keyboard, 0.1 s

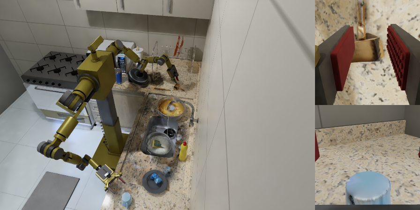R -249 1305 560, 77 2 -64, -64 1 -77, 81. L 208 1294 1719, 39 92 11, -56 33 -76, 29. Camera 1634, 0 69 72, 100 0 0

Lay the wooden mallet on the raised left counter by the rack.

esc
